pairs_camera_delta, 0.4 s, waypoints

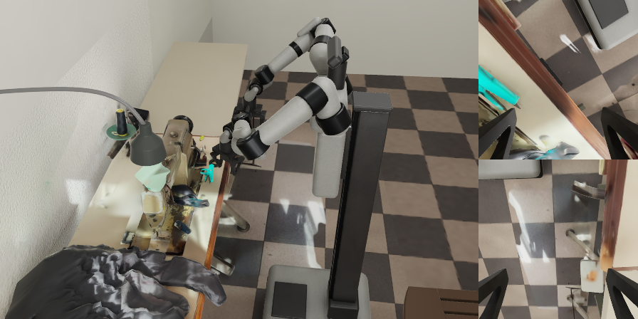R 44 -142 2189, 2 83 56, -99 -8 15, 89. L -45 35 2000, 0 82 57, 76 37 -54, 75. Camera 1237, 0 -83 -56

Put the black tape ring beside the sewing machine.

R: position x=+3 y=-50 z=+64 rotation rx=+0.3 ry=+0.4 rz=+1.6 grip=-1 | L: position x=-49 y=-52 z=+130 rotation rx=-0.1 ry=+18.4 rz=+12.6 grip=+1
